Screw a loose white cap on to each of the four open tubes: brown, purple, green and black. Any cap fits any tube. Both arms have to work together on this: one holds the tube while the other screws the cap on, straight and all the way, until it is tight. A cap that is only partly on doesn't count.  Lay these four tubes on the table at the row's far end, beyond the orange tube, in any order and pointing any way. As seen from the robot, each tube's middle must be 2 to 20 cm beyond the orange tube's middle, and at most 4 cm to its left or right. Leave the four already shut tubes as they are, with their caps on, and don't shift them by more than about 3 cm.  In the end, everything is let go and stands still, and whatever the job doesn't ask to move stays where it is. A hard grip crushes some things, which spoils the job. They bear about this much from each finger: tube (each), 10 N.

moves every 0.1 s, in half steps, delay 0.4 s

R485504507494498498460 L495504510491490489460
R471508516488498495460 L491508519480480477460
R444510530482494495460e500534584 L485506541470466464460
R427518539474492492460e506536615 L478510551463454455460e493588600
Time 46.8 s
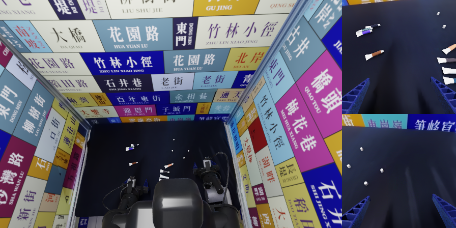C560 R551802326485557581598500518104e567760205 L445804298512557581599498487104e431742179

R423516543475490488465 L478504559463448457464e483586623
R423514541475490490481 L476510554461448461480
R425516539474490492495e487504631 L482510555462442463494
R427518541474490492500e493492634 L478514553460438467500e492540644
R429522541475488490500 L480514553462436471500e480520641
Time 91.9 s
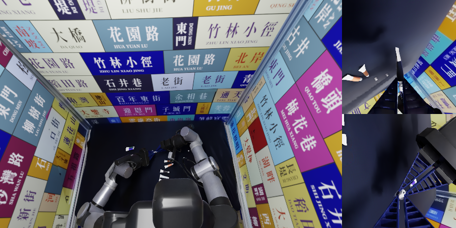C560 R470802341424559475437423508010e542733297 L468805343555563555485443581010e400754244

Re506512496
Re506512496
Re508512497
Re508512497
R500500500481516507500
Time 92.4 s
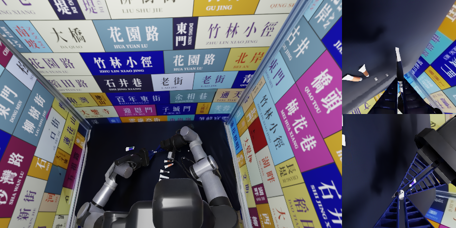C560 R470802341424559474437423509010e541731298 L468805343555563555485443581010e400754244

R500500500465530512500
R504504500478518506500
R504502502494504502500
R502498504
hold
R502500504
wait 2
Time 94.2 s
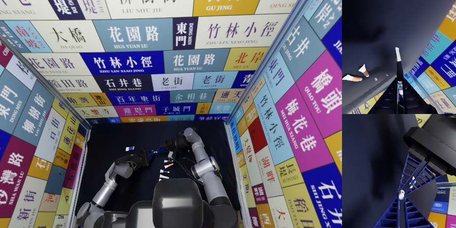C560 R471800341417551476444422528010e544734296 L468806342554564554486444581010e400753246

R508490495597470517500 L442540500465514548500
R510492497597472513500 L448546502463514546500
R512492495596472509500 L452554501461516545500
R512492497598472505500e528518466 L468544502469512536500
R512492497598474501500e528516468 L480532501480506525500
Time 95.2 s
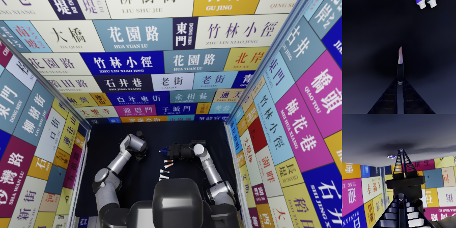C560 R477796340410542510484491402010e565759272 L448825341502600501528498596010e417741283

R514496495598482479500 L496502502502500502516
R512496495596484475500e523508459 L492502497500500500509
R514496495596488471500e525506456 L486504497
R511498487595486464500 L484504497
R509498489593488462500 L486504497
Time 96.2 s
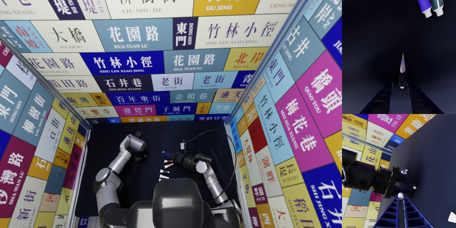C560 R484794338416526547541588526010e573766249 L446829341500600500528500596026e418741284

R496500496e508498503
Re508498505
hold
hold
hold
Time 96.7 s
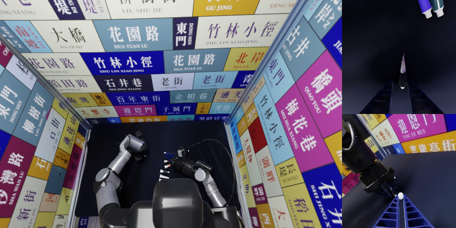C560 R486794337420519557558547566010e574767240 L445829341500600500528500596026e418741283

L498500506500506500500
L497500512500512500500
L499500510500508502483
L502500504500502500483
L502500502500500500492
hold
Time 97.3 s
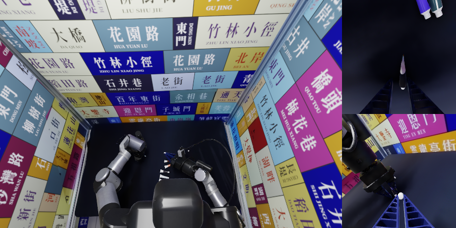C560 R486794337420519557558547566010e574766240 L445829341501600500531500595026e418741284

hold
hold
hold
hold
hold
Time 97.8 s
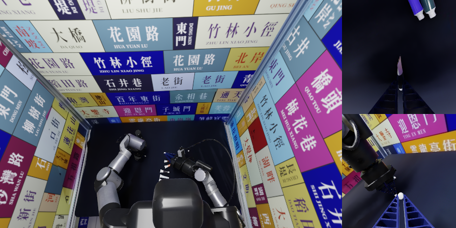C560 R486794337420519557558547567010e574766240 L445829342500600499533500594009e419741285

hold
L500500500500500500505
L500500500500500500505
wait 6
L500500500500500500495
L500500500500500500495
hold
hold
hold
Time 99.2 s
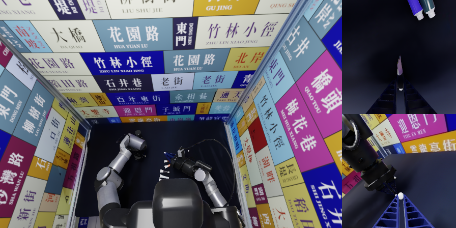C560 R486794337420519557558547567010e574766240 L445829342500600499533500594012e419741285

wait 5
L500500500500500500506
L500500500500500500506
hold
hold
hold
hold
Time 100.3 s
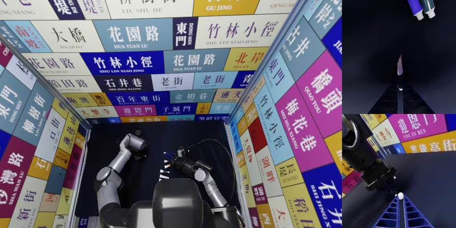C560 R486794337420519557558547567010e574766240 L445829342500600499533500594010e419741285

hold
hold
L500500500500500500494
L500500500500500500494
hold
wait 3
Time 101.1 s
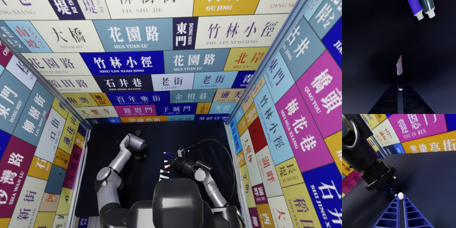C560 R486794337420519557558547567010e574766240 L445829342500600499533500594008e419741285

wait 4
R498498498 L500486500
R494496496 L500470500
R484494493 L510450501509498489500
R479494491 L520436501518494475500
R474498492 L530436496529490460500
R476502496e497500510 L544438497538486448500
R476508500e501498516 L551450491536486444500
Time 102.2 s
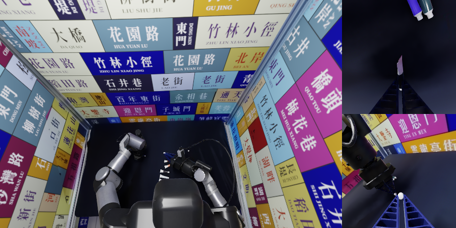C560 R485793337420519557558547566010e574766241 L445824342502600501532499595007e416740283

R478512502 L555456490534486442500
R480514503 L559466490532486442500
R480514505498500498500 L559474490530486442500e521560397
R486512505 L549484489521490453500e533554424
R490506503e509496519 L529494492514492469500
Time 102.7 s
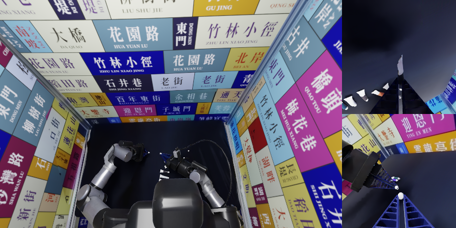C560 R479794336420519557558547566010e572767242 L457809343541586531513461591007e399745263

R496504502e513494517 L510498501507496484500
hold
hold
hold
hold
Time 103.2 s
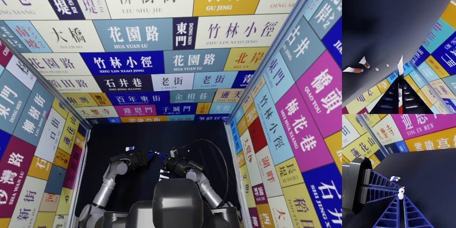C560 R475796337420520557558548566010e570767245 L469803341566555551486443581007e402756243

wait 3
R498504504500498504500
R495506508499494508500
R499508508500496506500
R496508506500496506500
R491506507499496510500
R495504508499498508500
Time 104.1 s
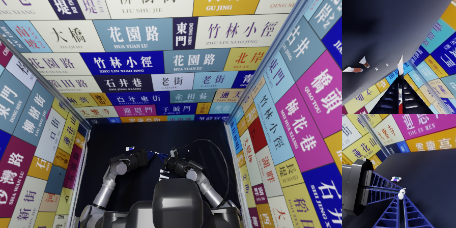C560 R474796337419518556557549566010e571767247 L469803341567554551485443581007e403757243

R498504506
R496504504
R494502504
R494502502
R494504502
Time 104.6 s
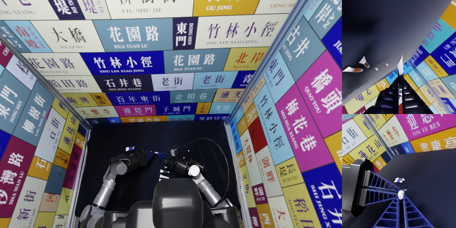C560 R473798338416513552550552569010e567767249 L469803341567554551485443581007e403757243

R494504502
R496502502
R500500500
L504498498
L504498498
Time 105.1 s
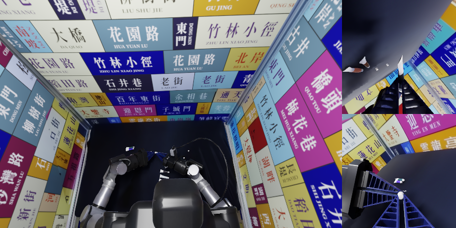C560 R471799339416512552550552569010e566767249 L469804341567554551485443581007e403757243

hold
R502498498
R504498498
hold
hold
R500500498474516506500
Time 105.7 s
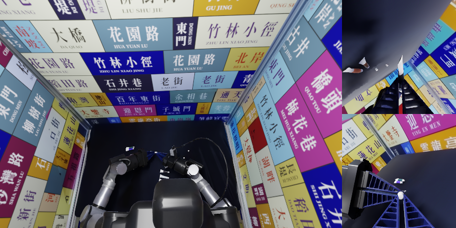C560 R471799339416512552550553569010e566767249 L469803341567554551485443580007e403757243

R500500498449532515500
R498496496439538518500
R498494496428546521500
R500494498441540518500e409518424
R508496503461528511500e443508454
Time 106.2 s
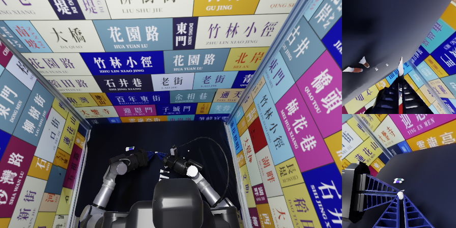C560 R472799339418515555552558563010e567767249 L469803341567554551485443581007e403757243

R508498503482514505500e473502478
R504498502
hold
hold
hold
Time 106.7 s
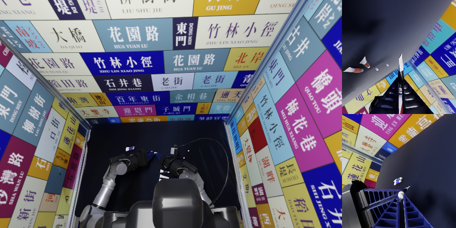C560 R471799339429530564555580524010e557769239 L469804341567554551485443581007e403757242

Re508500503 Le500500498
Re516500507 Le500500498
Re519498509 Le498500498
R500500500476516506500
R500500500476516506500e465502484 Le498500498
R500496500492506505500e512500505 L496500502e498500498
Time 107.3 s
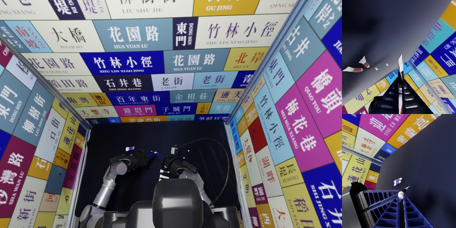C560 R472798339430530564555581522010e556770239 L469803341567554551485443581007e403757243

Re527500514 L496502502e498500498
Re525500514 L496502502e498500498
Re525498514 L496502502e498500498
R500498500476516506500 L496502502
R500498500476516506500e474500494 L496502502e500500498
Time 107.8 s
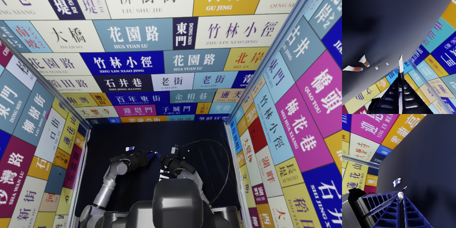C560 R472799339433536565554584509010e553770238 L470803341567554551485443581007e403757243

R500496500492506505500e515500509 Le500500498
Re529500516 Le500500498
Re527500516 Le500500498
Re527498518 Le500500498
R498498500476516506500
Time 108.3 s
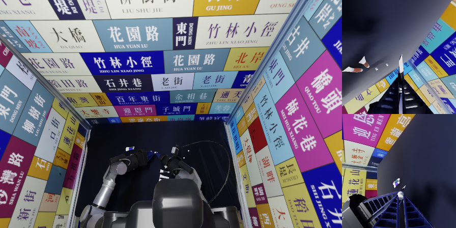C560 R472799339437541566552586496010e551770238 L469803341567554551485443581007e403757243

R498500500476516506500e482500505 Le500500498
R498494500492506505500e519500517 L504498498e500500498
Re533498520 L504498498e500500498
R498498500476516506500
R498500500476516506500
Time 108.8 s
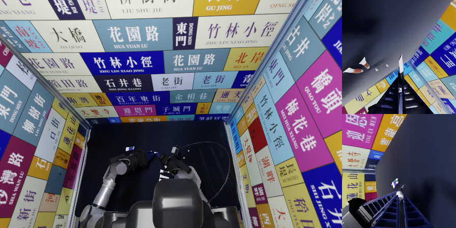C560 R472799339440546565549586485010e552769240 L468804341566554551485443581007e403757243

R498496502494506504500e505500510
Re517500509
hold
Re519500511 Le500500498
Re529498518 Le500500498
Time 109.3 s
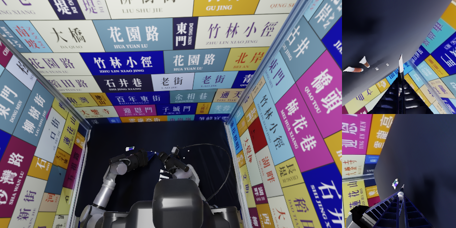C560 R472799339443552563545585471010e550769242 L469803341567554551485443581007e403757243

Re527498520 Le500500498
R500498500473516508500
R500500500473516508500e493498522 Le498500498
R500498502494504504500e522496526 Le498500500
Re532496524 Le500500500
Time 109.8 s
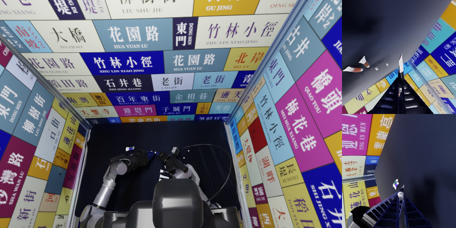C560 R472799339443552564544585470010e553769244 L469803341567554551485443581007e403757243

R500500500474516506500
R500500500474516506500e494494532 Le498500500
R500496504492506501500e522494530 Le498500500
R500500502474518506500
R500500502476518506500e500492534 Le500500498
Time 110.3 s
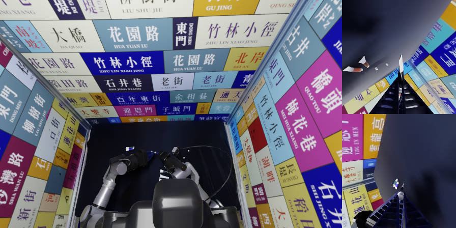C560 R472799339446559560537581454010e554769248 L469803341567554551485443581007e403757242

R500498504494506504500e528492532 Le500500498
R500502502474516506500
R500502502474516506500
R502498504494506504500e507496517
hold
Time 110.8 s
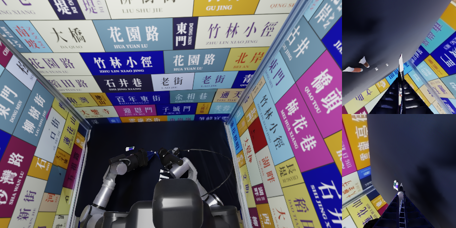C560 R471799339450567554527572436010e551767254 L469803341567554551485443581007e403757242

hold
hold
hold
hold
hold
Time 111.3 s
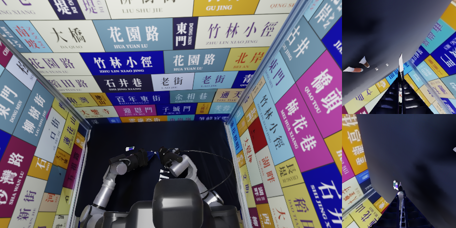C560 R471799338451571550521565427010e551766258 L469803341567554551485443581007e403757242

Re509496511 Le500500498
R500500502474516506500
R500500502474516506500e494488534 Le500500498
R500500504467522508500e495482542
R502500502476516506500e502486534 Le498500498
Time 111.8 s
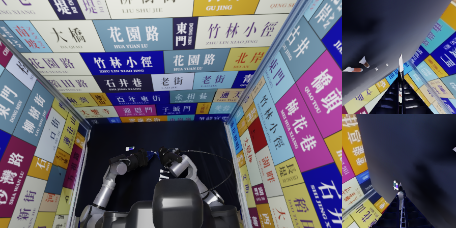C560 R471799339451572550520565427010e552766259 L469803341567554551485443581007e403757242

R502500504467520508500
R502500502447532512500
R500500504465520510500e492482534
R500500504492506503500e513492517
hold
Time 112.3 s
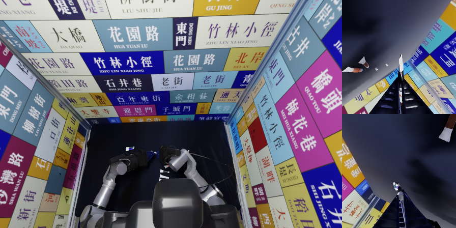C560 R471799339453579539505547412010e551763266 L469803341567554551485443580007e403757242

hold
hold
hold
hold
Re510496507 Le500500498
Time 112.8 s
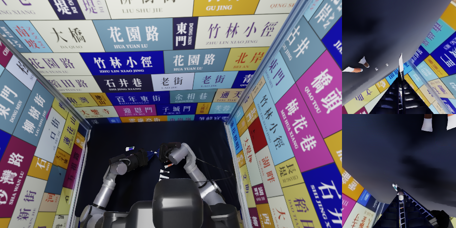C560 R471799338452584527491525404010e548760272 L469803341567554551485443581007e403757242

R502500502465522510500
R500500502429544519500
R500500502416552522500
R500500504416552522500e496452558
R500500504451528513500e509468539
R502500504490506501500
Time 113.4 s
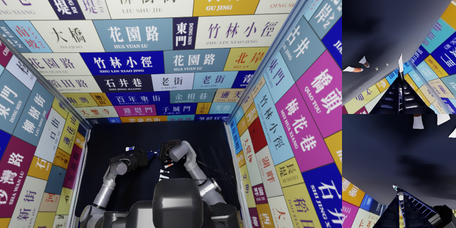C560 R471799338452585521483515403010e548759274 L469803341567554551485443581007e403757242

hold
hold
hold
hold
R500500500478514506500
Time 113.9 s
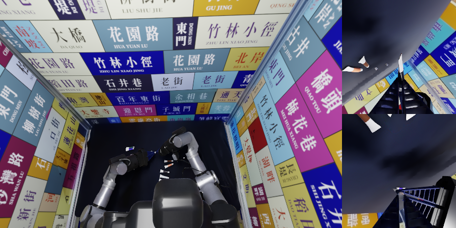C560 R471799338442581493456462419010e545751284 L469803341567554551485443580007e403757243

R500500500457526511500
R500500500449530513500
R500500500449532515500e510472529
R502500500471518508500e515482519
R502502500494502500500
hold
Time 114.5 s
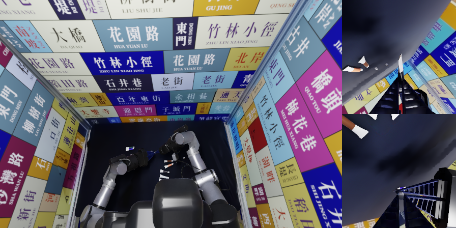C560 R471799338437576485449444435010e544748286 L469803341567554551485443581007e403757243

hold
hold
R502500500486508505500
R500500500471518508500
R500500500465522508500
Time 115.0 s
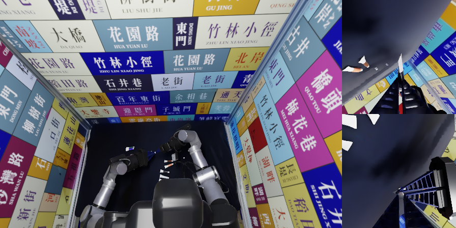C560 R471799338431570479445432451010e545745289 L469803341567554551485443581007e403757243

R500500500467520508500
R500500502467520510500
R500500502465520510500
R500500500465522510500
R502498500467522508500e501472516
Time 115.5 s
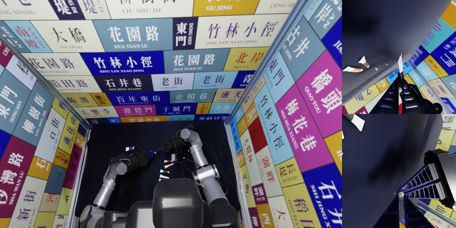C560 R471799338425562475444422472010e545742291 L469803341567554551485443581007e403757243

R502498500467520510500
R500500502467520510500e504490506
R500500502465520510500
R500498500467522508500
R502498500482512505500
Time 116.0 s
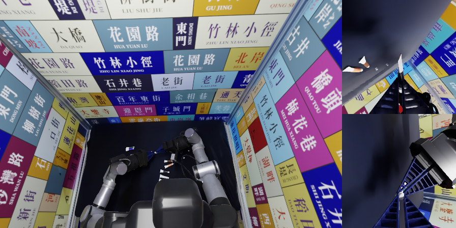C560 R471799338416547474450414508010e544736296 L469803341567554551485443581007e403757242

R500500500500500500500
R500500500500500500500
hold
hold
hold
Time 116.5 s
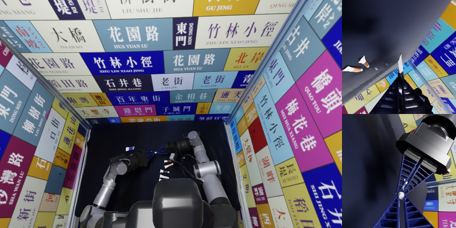C560 R471799338410537478457416534009e545736296 L469803341567554551485443581007e403757242

R500500500500500500511
R500500500500500500511
R500500500498500500507
hold
hold
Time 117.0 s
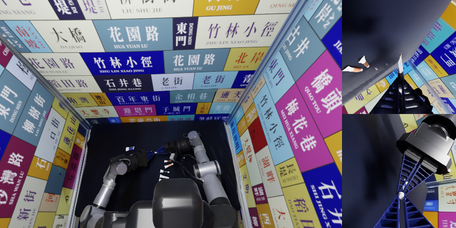C560 R471799338410537478457416534011e545736296 L469803341567554551485443581007e403757242

hold
hold
hold
R500500498520494495500
R500502504535482492500
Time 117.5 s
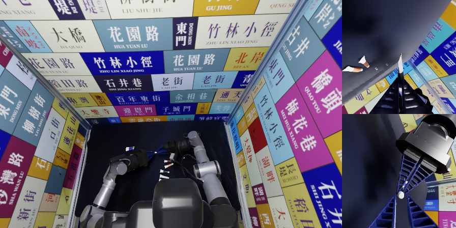C560 R471799339410537478457417535019e545736296 L469803341567554551485443581007e403757242

R498502502522488494500e480434531
R496500498506498498500e479426537
R498502496e477410547
R496494502e478396557
R494490504e488394559
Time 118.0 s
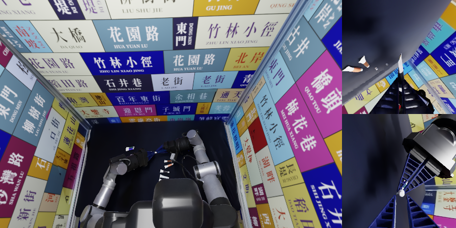C560 R471799339412542477453414521019e545737295 L469803341567554551485443581007e403757242

R484486495498500506500e494406552
R473476488497498508500e491422541
R474476492499500508500e490432533
R493494489e471458516
R505512486e462480505
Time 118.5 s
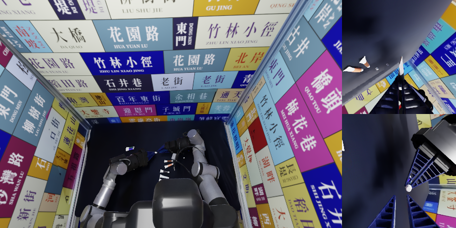C560 R474802340415547478449416518020e544738295 L469803341567554551485443581007e403757242

R507514488498498494500e470490500 L502502496
R509516491498498494500e480496499 L502502496
R509514493500496494500
R504504498
hold
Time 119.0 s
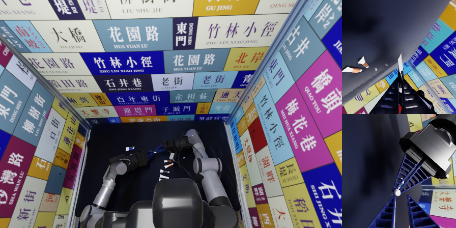C560 R470797340412541478455413519021e545729300 L469803341567554552484443580007e403757242

hold
hold
hold
hold
L488508503
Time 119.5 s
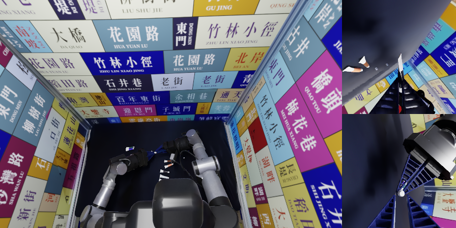C560 R471799339413543477452414518021e543729299 L469803341567554551485443581007e403757242

L475516508
L441518508
L421514507
L442512504
L480506503
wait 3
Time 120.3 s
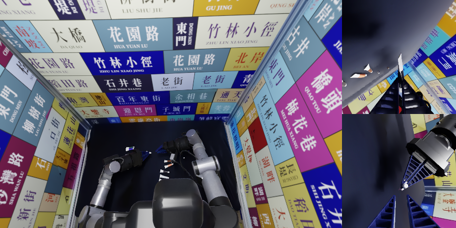C560 R471799339413544477452414518021e543729299 L458806342567554551485443580007e402756243

hold
R500502502502500500500e500496502
R504506506508498499500e500500500
R507510513518496499500e502506498
R511516517526492498500e506512494
R515520521532490498500e509522491
R514520527540488499500e511526489
R518524527546484497500e511524489
